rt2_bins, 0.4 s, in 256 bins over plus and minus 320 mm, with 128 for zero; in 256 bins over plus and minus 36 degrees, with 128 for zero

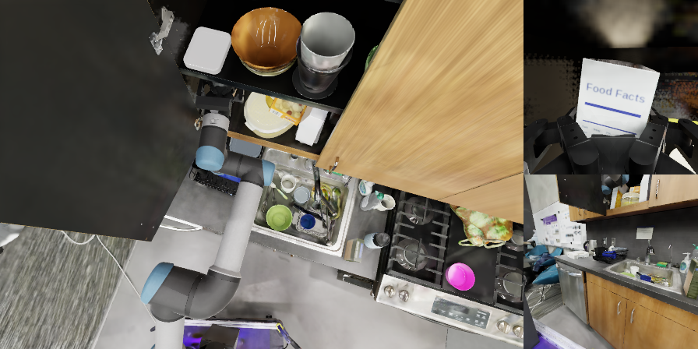R 946 105 919, 100 9 0, 9 -100 0, 67. Camera 444 -122 1686, 26 6 -96, 20 -98 -1

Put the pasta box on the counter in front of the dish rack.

0 128 128 128 128 128 129 213
